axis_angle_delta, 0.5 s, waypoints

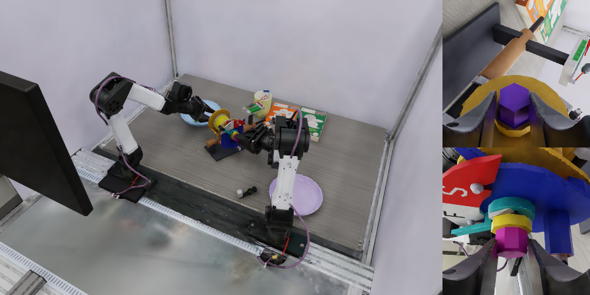R 276 -36 136, 25 96 -8, 25 -14 -96, 26. L 360 124 137, 74 -44 -51, 44 -26 86, 24. Camera -623 -412 1006, 65 33 -69, 45 -89 0

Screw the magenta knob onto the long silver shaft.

right position: 0.1 -0.1 0.0; rotation: 0.50 0.86 -0.09 14.2; gripper: 0.0
left position: 0.0 0.0 0.0; gripper: 0.0
